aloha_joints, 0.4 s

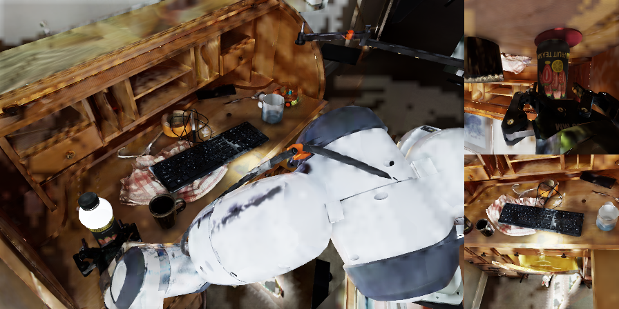R joints 53 55 -29 -94 -84 132 144, 734 194 96, 78 -56 -26, 58 81 0, 88. Camera 297 453 750, 22 -68 -70, -95 -32 0
[0.927, 0.953, -0.514, -1.646, -1.467, 2.301, 2.509, 1.00]

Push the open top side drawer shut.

[0.949, 0.924, -0.510, -1.679, -1.461, 2.282, 2.504, 1.00]
